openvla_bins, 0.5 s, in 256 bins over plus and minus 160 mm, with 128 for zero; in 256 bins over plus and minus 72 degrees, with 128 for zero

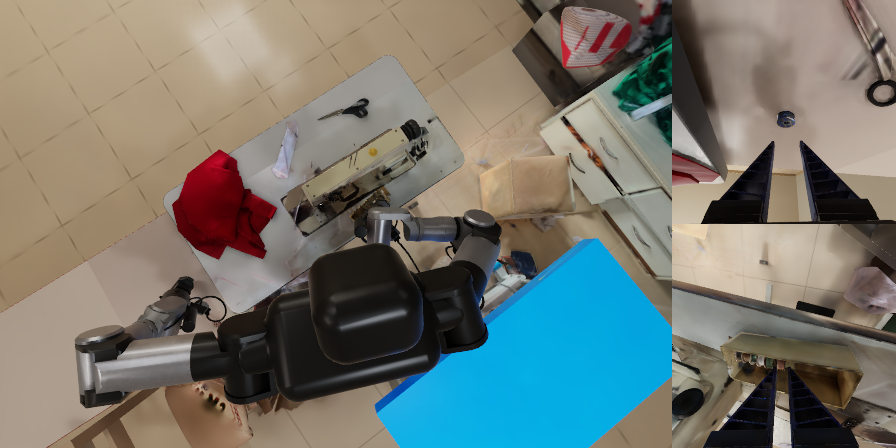R 128 -54 1104, 9 -20 97, -70 69 21, 16. L -574 220 1108, -34 -15 93, -60 79 -9, 35. Camera 1131, 1 -11 -99

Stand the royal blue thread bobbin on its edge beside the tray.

124 124 100 108 107 130 41 128 128 128 128 128 128 85
